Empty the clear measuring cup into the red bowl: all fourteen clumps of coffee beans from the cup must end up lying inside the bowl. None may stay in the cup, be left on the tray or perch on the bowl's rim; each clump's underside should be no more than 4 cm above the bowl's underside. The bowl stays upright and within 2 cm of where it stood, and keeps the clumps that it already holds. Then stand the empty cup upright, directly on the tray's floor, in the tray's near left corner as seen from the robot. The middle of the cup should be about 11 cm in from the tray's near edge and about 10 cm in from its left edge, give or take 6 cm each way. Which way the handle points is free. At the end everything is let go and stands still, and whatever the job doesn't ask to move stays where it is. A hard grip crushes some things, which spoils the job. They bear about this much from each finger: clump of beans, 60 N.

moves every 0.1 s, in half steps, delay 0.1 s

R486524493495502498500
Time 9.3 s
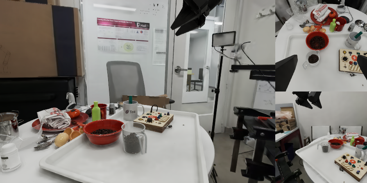C510 R529473370431566529538500592086

R471550484489504494500
R453584477479512487500
R442600473475518483500
R439618470472532477500
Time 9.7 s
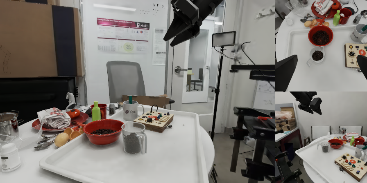C510 R522484366437573526543505590086

R438622468471540473500
R439624470477548473500
R442626473482550473500
R448628477492550477500
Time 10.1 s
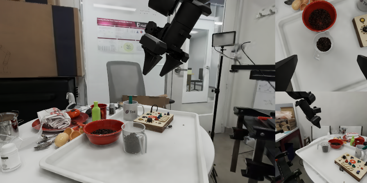C510 R509513359463588529571507570086

R454630479496548480500
R464622483502538484500
R473612488503530488500
R484588494502516495500
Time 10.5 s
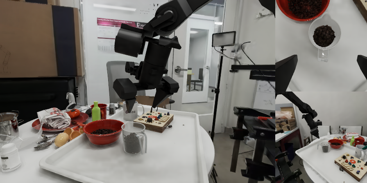C510 R503535356482591537587498549086

R492566497500508500500
R496532500
R498510501
R498498501
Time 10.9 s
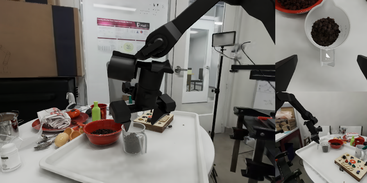C510 R502546355485591538589496545086

hold
R501514502500500500474
R501532502500502500474
R503544503501502497488
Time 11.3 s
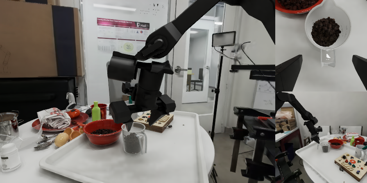C510 R502548356485591538589496545062

R501546502500502500509
R501538502
R503532501
R500516500
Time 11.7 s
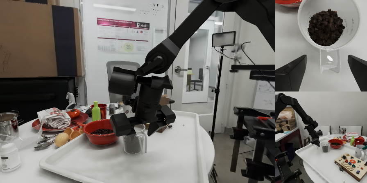C510 R503556356486591539590496544059

R499504498
hold
hold
R500500500500500500460
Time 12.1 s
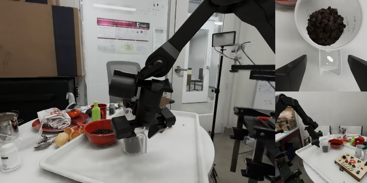C510 R503557356486591539590495544059

R500500500500500500460
R498498501500500500460
R500500500500500500476
R498500501500500500479
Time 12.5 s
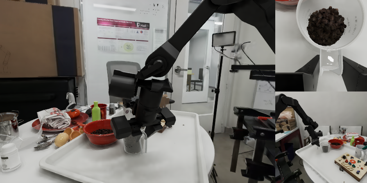C510 R503557356486591539590495544022

R500500500500500500479
R500500500500500500479
R502484499
R500468500
R496444502499502503490
R496428500498506505490
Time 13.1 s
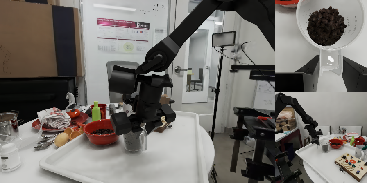C510 R503552356486591538590496543022

R483408505489520520490
R473396508483532531490
R453408516477540538490
R437426521476540539490
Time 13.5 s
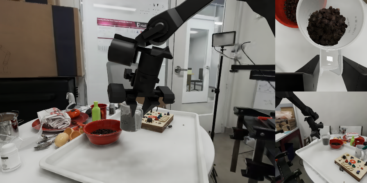C510 R498535357478591534595512528022

R424452527471540539490
R419466529471542539490
R411484530471540539490
R405492533469538540490
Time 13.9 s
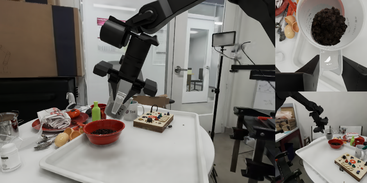C510 R483527362463589527592540495022

R403500534470532537490
R405506533474528531490
R422506526481520521490
R439506520487514515490
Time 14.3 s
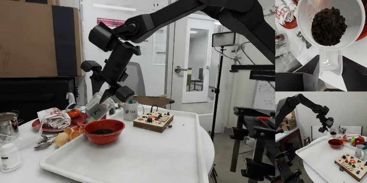C510 R464528369448583521576556467022

R470504511494506507490
R490500507
hold
hold
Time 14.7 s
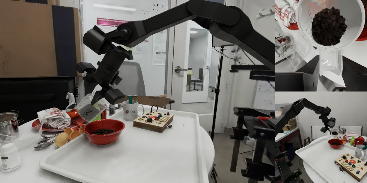C510 R458529371446581521572558461022

hold
hold
R487500506491512510490
R476502510485526520490
R468502516477534528490
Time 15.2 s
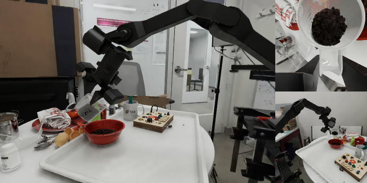C510 R456529371442579521565560453022

R468502516475536533490
R472500521473536538490
R477502521472536541490
R485502522473532543490
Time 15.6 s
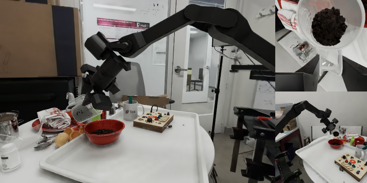C510 R451531375432569525539562432022

R491500519474528544490
R499498518478522540490
R503498516479518537490
R509496516482514534490
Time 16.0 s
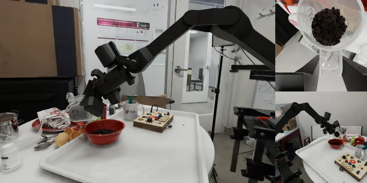C510 R449531379419550530504555417022

R512494512484510533490
R516492511488508532490
R516494511488508532490
R519496509489506531490
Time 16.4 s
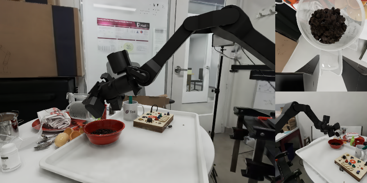C510 R452530381412534532486546412022

R520496506489504531490
R524498505491504530490
R526498504492504532490
R528496503492502532490
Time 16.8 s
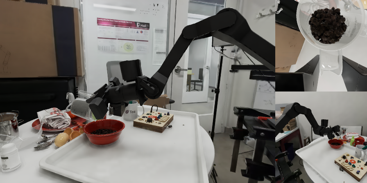C510 R456529382407516534474536411022

R529496501492500532490
R531496502494500531490
R532496499495500533490
R520498500495500519490
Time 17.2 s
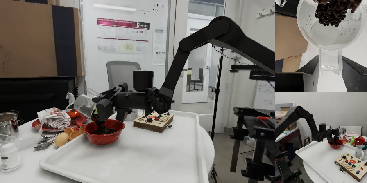C510 R461528382406499534467527410022

R507498501499500507490
hold
hold
hold
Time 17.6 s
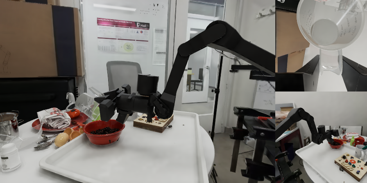C510 R463528382406494534465524409022

hold
hold
hold
R511496486504500489490
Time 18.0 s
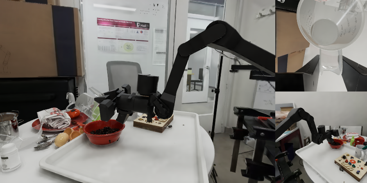C510 R463528382406494534465524409022

R525492472510500478490
R538494457520500465490
R547498449525498456490
R558504438531494445490
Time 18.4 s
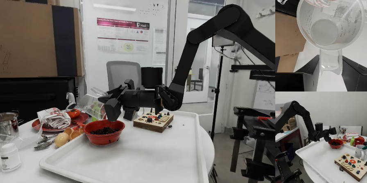C510 R470526375406510533474541413022

R565510430535490436490
R567512429540484432490
R565514430543480433490
R562514433544474435490
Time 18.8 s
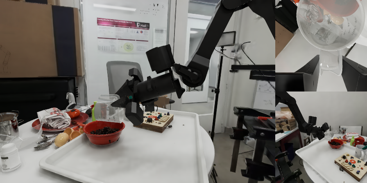C510 R482527362413539529503565424022

R561516436544470435490
R559516439543464438490
R558516442542462440490
R555518441540458441490
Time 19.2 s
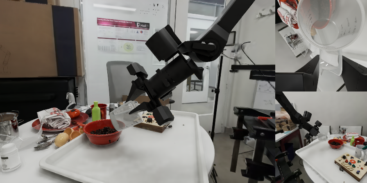C510 R494530349430566526550572452022

R557520445540458443490
R552520444538454446490
R553522446538450446490
R553526446536448447490
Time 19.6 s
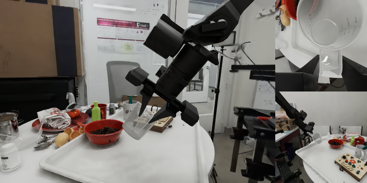C510 R505533338451583527584553491022

R551532447536446447490
R548544450534444448490
R547552453532444449490
R536564467526456460490
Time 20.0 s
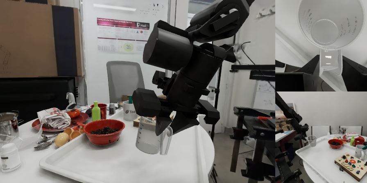C510 R516540328472590532592516535022

R523568477519468470490
R510562489511484484490
R504552494505494496490
R502538499
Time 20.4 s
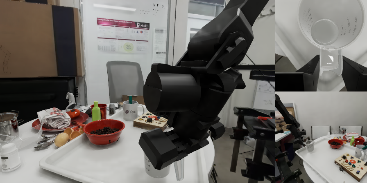C510 R520553324481591538584495553022

R503526501
R501512502
R500504500
hold
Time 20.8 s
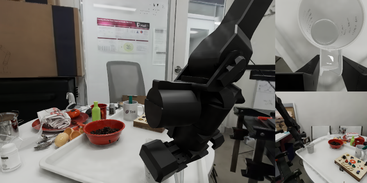C510 R521557324481591538584495554022

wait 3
R499500503500500500540
R498498501498500501540
R500488500500500500540
R500476500500500500539
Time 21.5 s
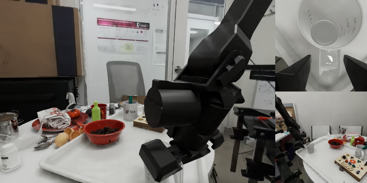C510 R520557324481591538584496553056

R501454502499498503520
R499438503497494508511
R498428505493482525500
R499428507492468536500
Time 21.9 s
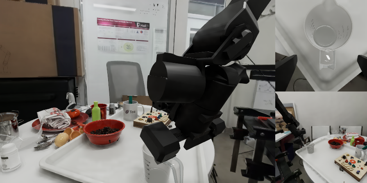C510 R520547324475590536583500556086

R500432509495464544500
R497436508499464546500
R499438512504466549500
R499436512507470551500
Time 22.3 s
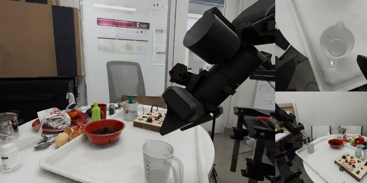C510 R519534325443579523563525573086

R501438513510478544500
R502442514509484535500
R500468509505492517500
R502492504
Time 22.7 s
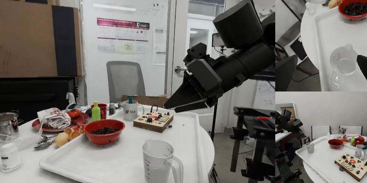C510 R519522328420558516542535584086

hold
hold
hold
hold
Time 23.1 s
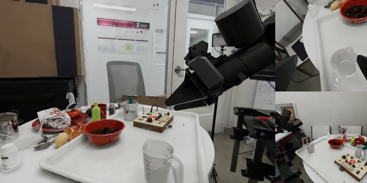C510 R519522328420558516542535584086

hold
hold
hold
hold
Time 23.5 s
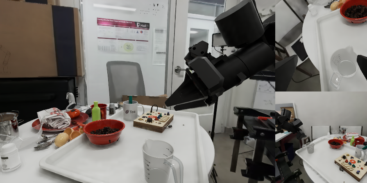C510 R519522328420558516542535584086

hold
hold
hold
hold
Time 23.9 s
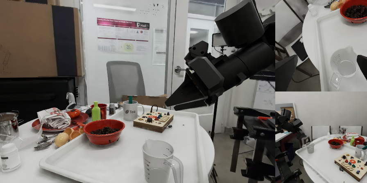C510 R519522328420558516542535584086

hold
hold
hold
hold
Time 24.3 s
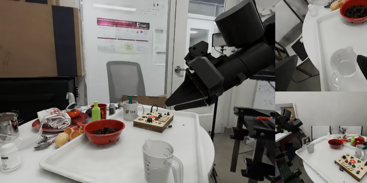C510 R519522328420558516542535584086

done
